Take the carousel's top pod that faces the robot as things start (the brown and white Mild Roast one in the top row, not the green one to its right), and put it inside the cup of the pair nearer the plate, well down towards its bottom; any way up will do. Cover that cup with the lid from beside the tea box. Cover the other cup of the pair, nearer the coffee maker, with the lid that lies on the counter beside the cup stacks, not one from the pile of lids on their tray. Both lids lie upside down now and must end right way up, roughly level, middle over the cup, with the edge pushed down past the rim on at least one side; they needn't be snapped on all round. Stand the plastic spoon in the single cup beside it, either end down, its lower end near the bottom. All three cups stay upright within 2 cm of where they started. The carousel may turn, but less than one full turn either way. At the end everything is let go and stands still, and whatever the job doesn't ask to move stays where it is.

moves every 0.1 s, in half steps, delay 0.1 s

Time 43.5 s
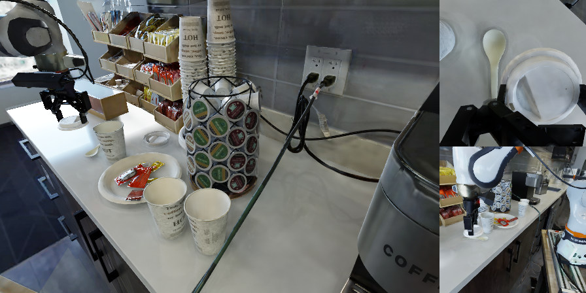C531 R381590437498600500401498512079e365460338

R560428406
R559434404
R561438403
R561444401
R561448401
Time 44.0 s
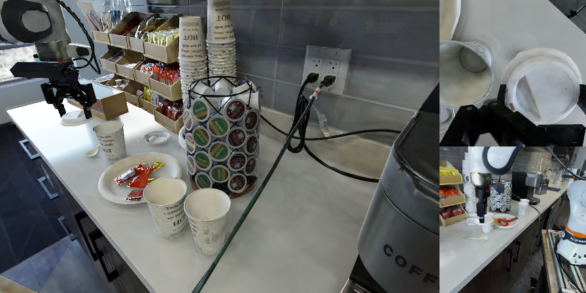C531 R392581425499600499401499512079e367457325

R559454402
R559458402
R559462402
R559466404
R557470404e492500404
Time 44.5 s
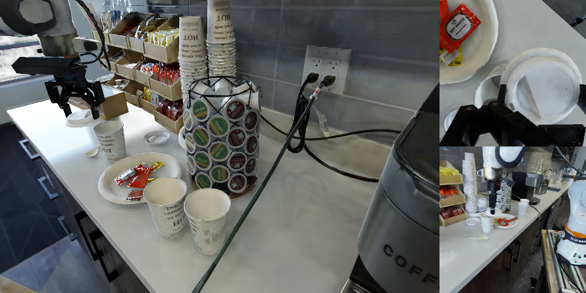C531 R405576412499600499401499512079e369455313

R557472404e489500408
R557476404
R556478406
R554480407
R554482407
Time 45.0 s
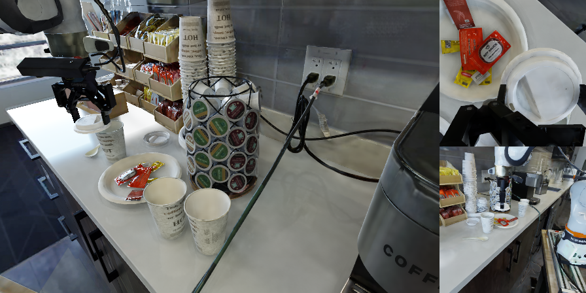C531 R418574399499600499401499512079e368455305

R554484407
R554486409
R552488409
R553490411
R551492412
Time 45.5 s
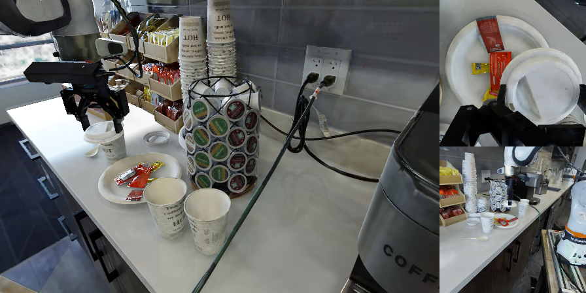C531 R431573385499600499401499512079e368455299

R551494414
R551496414
R552498416
R532496438
R529494445
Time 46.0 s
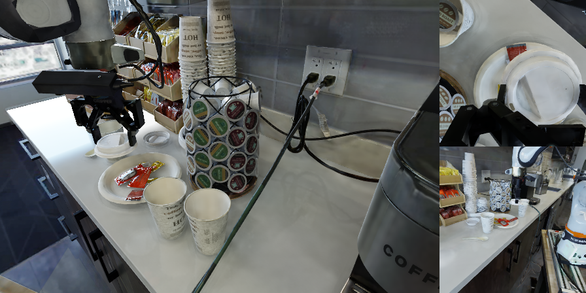C531 R443574371498600499401499512079e368456296

R527492451
R529492451
R522492461
R524490466503498495490
R521488471503498495490
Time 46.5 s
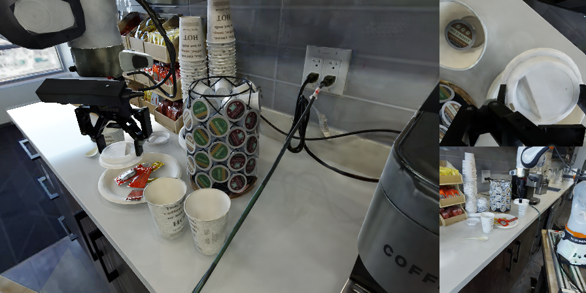C531 R448575363498600498401498512079e369456294

R521488473505498495490
R521488475505498495490
R520490477503500495490
R520490479503500495490
R520490479
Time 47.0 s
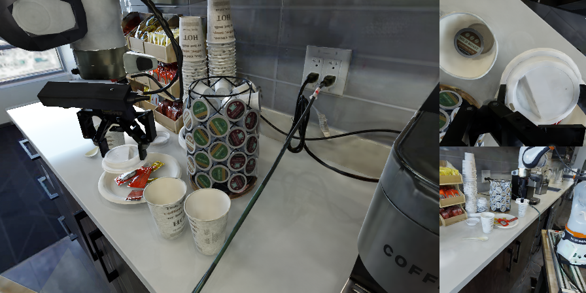C531 R451575360498600499401498512079e369456294

R520492479
R517492482
R513492485
R510492490
R509492492
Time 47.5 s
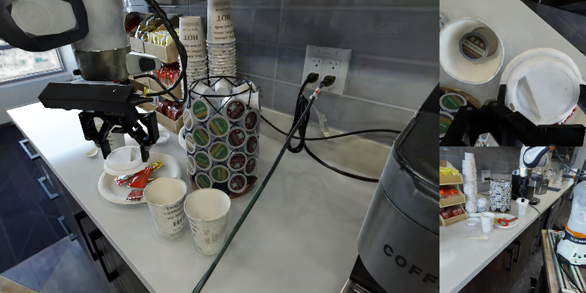C531 R452575358498600499401498512079e369456293

R509492492
R509492492
R505494495
R502494500
R496494503
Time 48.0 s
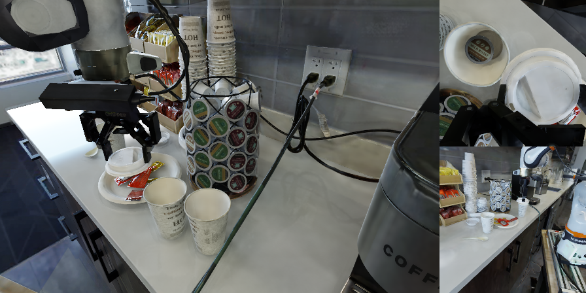C531 R454575356499600498401499511079e369456293

R493496506
R491500506
R491504504
R492506502
R496506499
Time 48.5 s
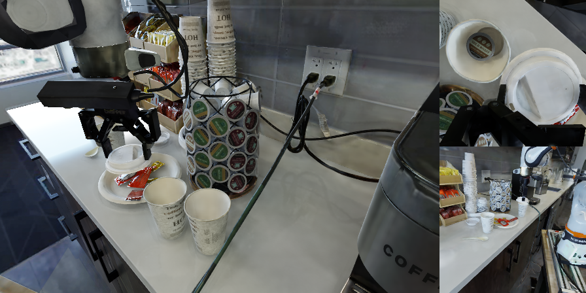C531 R454574357500600500401500511079e368456291

hold
hold
hold
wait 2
R524506489
R546514478
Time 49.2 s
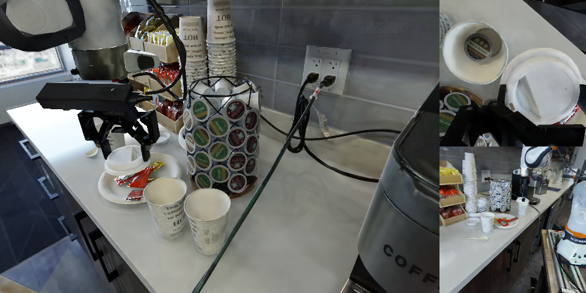C531 R453574357500600500401500512079e369456291

R569522467
R582526462
R583526468
R581526475
R572526483496496501490
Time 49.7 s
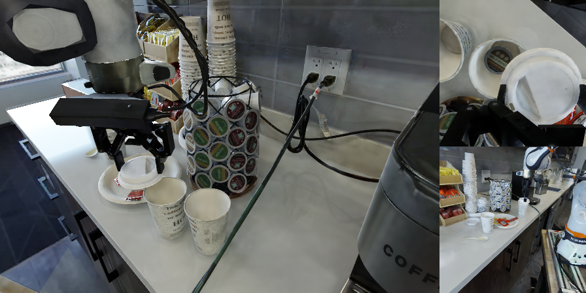C531 R463578350500600502401500513079e372456294

R565526488496496501490
R552524493496496501490
R540520498496496501490
R533518501496496501490
R527518502
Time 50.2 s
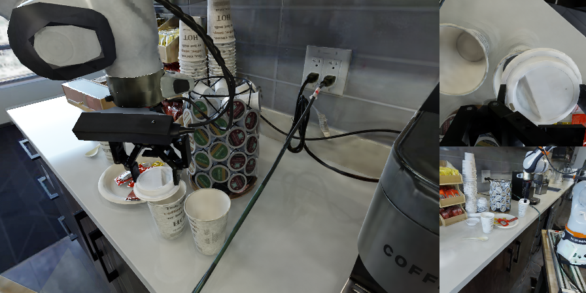C531 R470582347500600502401500513079e376456302

R523512503
R521506504
R520502506
R518500506
R518504506
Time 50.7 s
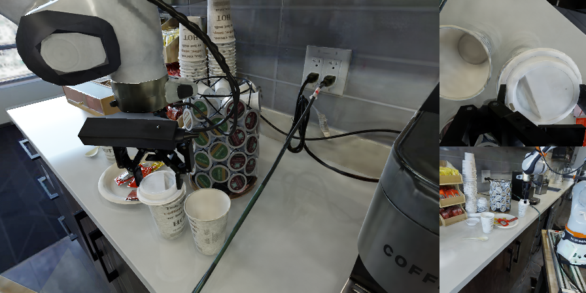C531 R471584347500600501401500513079e378456306

R518508506
R515512505
R513516503
R511516504
R511516504
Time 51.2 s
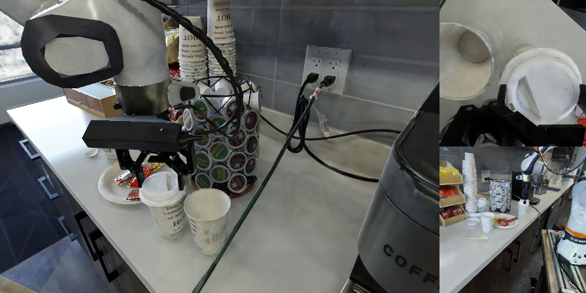C531 R472585347500600501401500513079e379456308

R507514503
R505514503
R503514504498498502514
R501514504496498503511
R501514504496498503511
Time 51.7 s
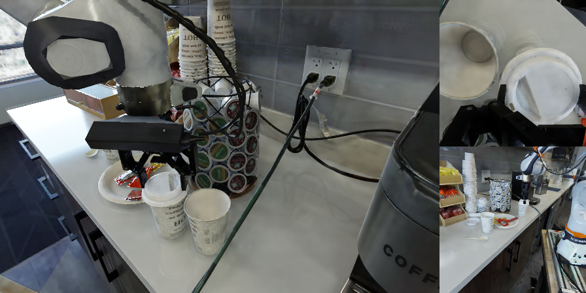C531 R473585347501600501401500513081e379456309

R501514504496496501505
R502508502
R506502501
R506496501
R504494501
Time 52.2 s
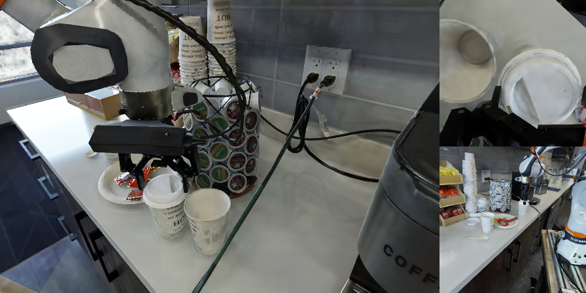C531 R473588347500600499401500511089e380457312

R502494502
R500496500
hold
R498476498
R498454498
R496428499
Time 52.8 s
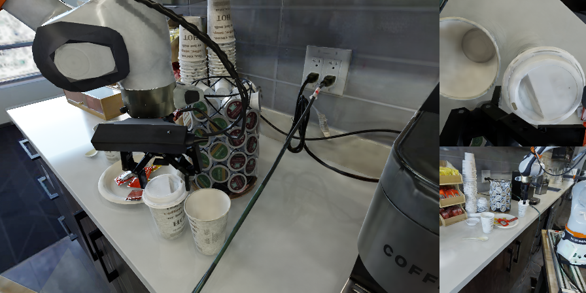C531 R474586348501600500401501510089e379457311

R491408496
R487424495
R484446493
R482472492
R481488490
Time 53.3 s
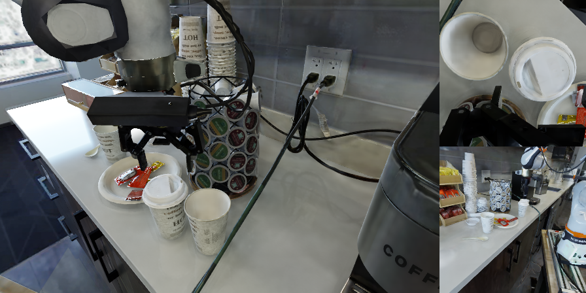C531 R475576349501600502400501510089e377456305

R484494491496504503500
R484496491495504503500
R486496493
R491494494
R493496497
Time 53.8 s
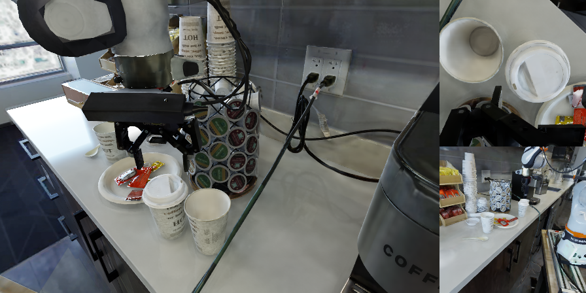C531 R473575348500600500401500511089e376456303

R496498499
hold
R498504500
R498504500
hold
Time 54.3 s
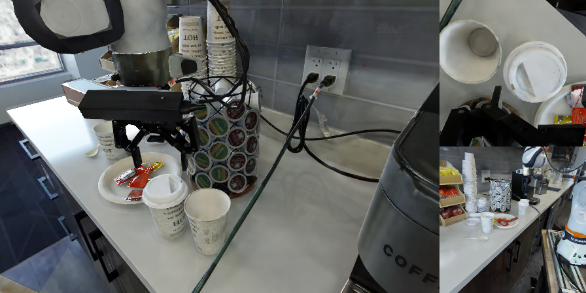C531 R473574347500600500401500512089e376456302

hold
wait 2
R481498514502484500500
R458496525502466500500
R443492541502452500500
R433488549502446500500
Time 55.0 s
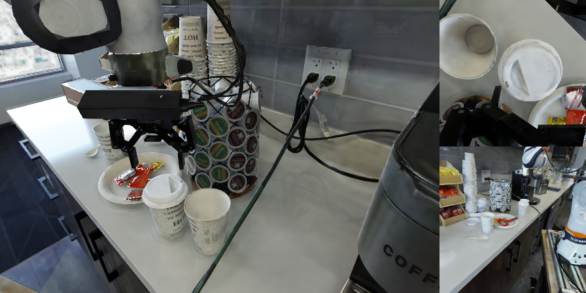C531 R470575349500600499400500504089e375456300

R432484557504442501500
R436484563504442501500
R440486566503442504500
R445488567503440504500
R449490568501440504460
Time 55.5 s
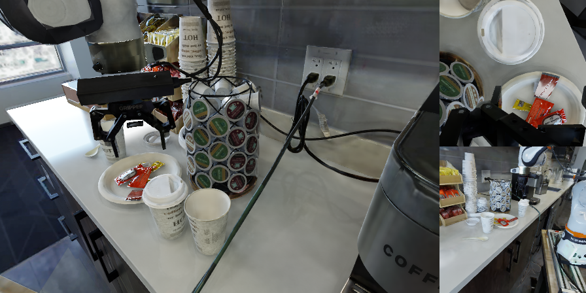C531 R459572361501600500405501470089e372456295

R453490569500440502460
R456492571500440502460
R460492572498442502460
R462492571498442502460
R467490574498442502462
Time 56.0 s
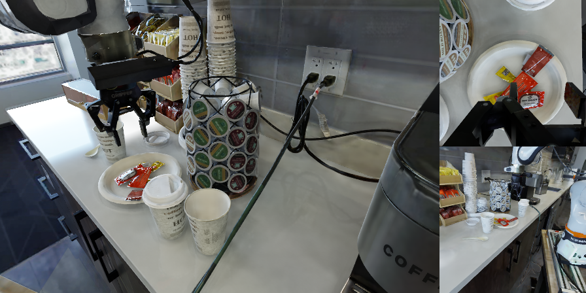C531 R450571374501600501421501438052e374456295

R471490578498442502472
R474492579498442502481
R475496583496442503491
R477500585495442503500
R480504588490444502500
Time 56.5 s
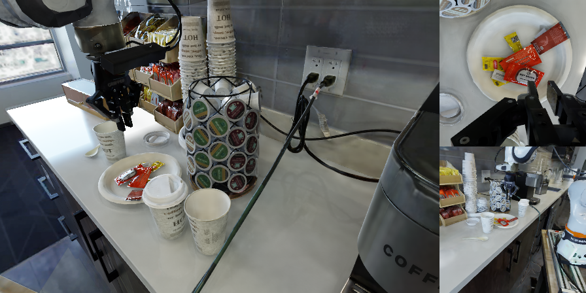C531 R443569387502600502448503414019e375456298

R482506590486444501500
R484508591481446498500
R485510593479448496500
R485514593474450493500
R485516595470450492500
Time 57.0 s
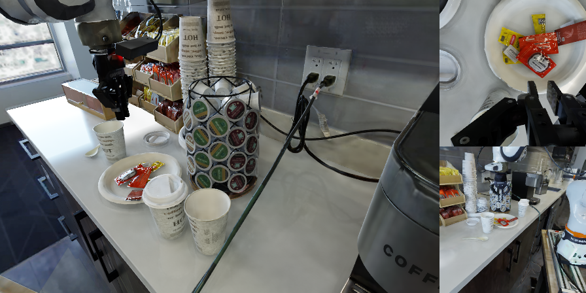C531 R437569401505600496480497402019e376456311

R485520595467452491500
R486522597467452491500
R488526597467452489500
R488528597467452489500
R489532594467452489500
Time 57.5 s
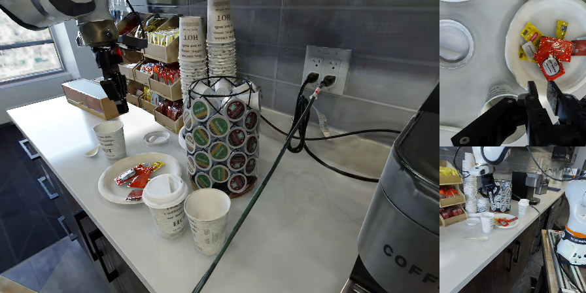C531 R433571416515597482508481402019e371458330

R489534594467452489500
R493538591465450487500
R494542589464450485500
R494546587464450485500
R492552588464450485500
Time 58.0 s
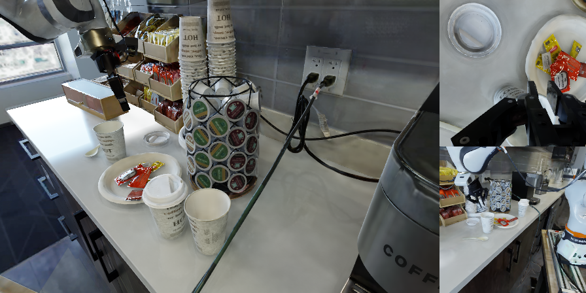C531 R429577430529592472533463413019e365466349

R493558583464450485500
R493562581464450485500
R495568575465450487500
R494572571465450487500e475580583
R497574562467452487500
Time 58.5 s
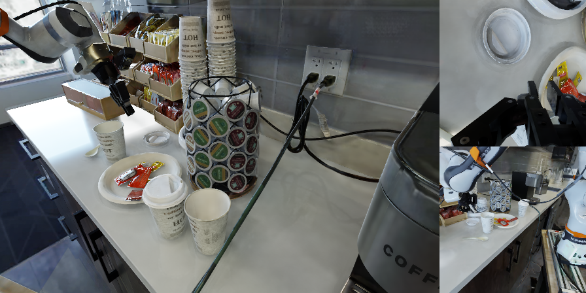C531 R427586442546583468552445434019e360476363

R497570552471458488500
R499564543474464491500
R501548535483474495500
R501542533485478497500
R498538531487478497500
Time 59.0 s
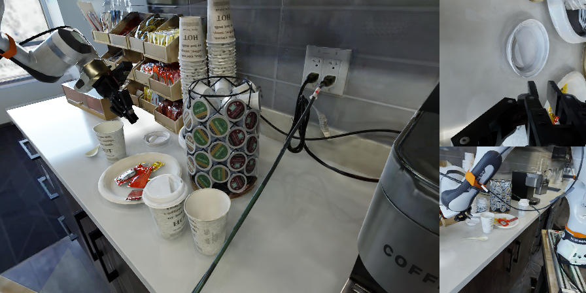C531 R427595448558574467559433455019e357484371

R496538529487478499500
R494542528489480498500
R493542526489480498500
R495542526489482498500
R493542526489482498500
